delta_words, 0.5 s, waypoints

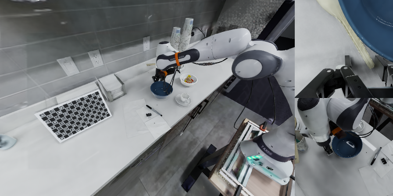R 111 590 713, 0 100 -1, -88 -1 -47, 41. Camera 601, 1 74 67, 100 -1 0

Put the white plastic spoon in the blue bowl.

R right 24 down 3 away 28 tipaway 1 ccw 19 close 1
